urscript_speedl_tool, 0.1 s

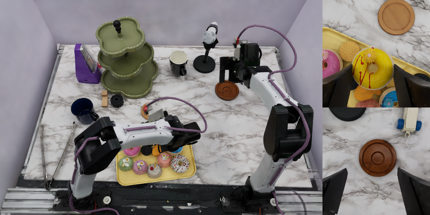R 296 821 640, -3 70 71, 100 0 5, 86. L -28 876 415, -42 60 69, 85 -1 53, 64. Camera 955, 0 86 51, 100 0 0

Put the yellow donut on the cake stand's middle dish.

speedl(in_tool([0.000, 0.000, 0.000, 0.00, 0.00, 0.00]), a=5) # right
rq_move(0) # right
speedl(in_tool([0.110, 0.041, 0.057, 0.00, 0.21, -0.01]), a=5) # left
rq_move(185) # left
